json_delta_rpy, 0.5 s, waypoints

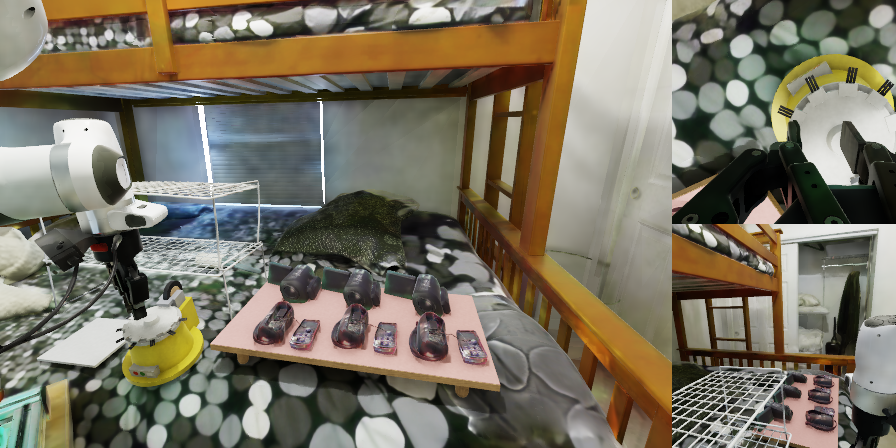R 243 212 172, 5 0 -100, -20 98 -1, 34. Camera 217 -471 509, 57 77 -30, 80 -60 -2

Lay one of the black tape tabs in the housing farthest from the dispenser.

{"arm": {"position": {"x": -52.3, "y": 24.0, "z": -24.6}, "rotation": {"roll": -0.2, "pitch": 0.7, "yaw": -6.6}}}
